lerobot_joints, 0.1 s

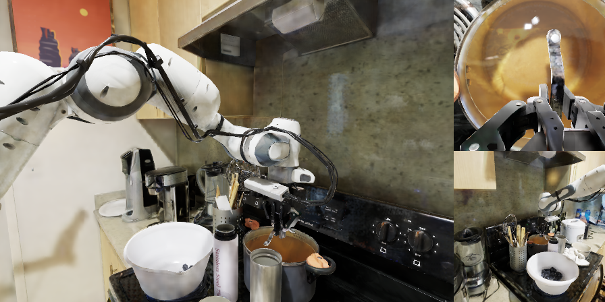R joints 0 34 -5 -87 6 121 -5, 703 -36 168, -2 1 -100, 5 100 1, 13. Camera 141 -452 509, 64 76 -13, 76 -65 -1
{"j1.pos": 0.4, "j2.pos": 33.8, "j3.pos": -4.9, "j4.pos": -87.2, "j5.pos": 5.6, "j6.pos": 120.9, "j7.pos": -5.4, "grip.pos": 17}

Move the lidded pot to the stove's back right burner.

{"j1.pos": -0.1, "j2.pos": 33.0, "j3.pos": -5.1, "j4.pos": -77.5, "j5.pos": 5.1, "j6.pos": 111.4, "j7.pos": -5.2, "grip.pos": 0}
